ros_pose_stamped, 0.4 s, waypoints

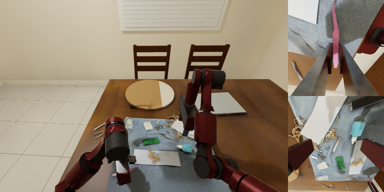R 546 -197 112, 1 1 -100, -100 3 -1, 92. L 357 88 55, -1 0 -100, -97 -24 1, 9. Base. Camera 91 0 662, 79 0 -61, -1 -100 -1
right_pose: {position: {x: 0.5461, y: -0.1967, z: 0.1121}, orientation: {x: -0.695, y: 0.719, z: 0.000, w: 0.005}}
right_gripper: {position: 0.0916}
left_pose: {position: {x: 0.3571, y: 0.0880, z: 0.0551}, orientation: {x: 0.788, y: -0.615, z: -0.005, w: 0.003}}
left_gripper: {position: 0.0093}
base: {forward: 0.0000, left: 0.0000, turn_left: 0.000}

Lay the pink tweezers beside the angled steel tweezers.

right_pose: {position: {x: 0.5462, y: -0.1969, z: 0.1120}, orientation: {x: -0.695, y: 0.719, z: 0.000, w: 0.005}}
right_gripper: {position: 0.0917}
left_pose: {position: {x: 0.4035, y: 0.1935, z: 0.0337}, orientation: {x: 0.771, y: -0.636, z: -0.011, w: 0.002}}
left_gripper: {position: 0.0000}
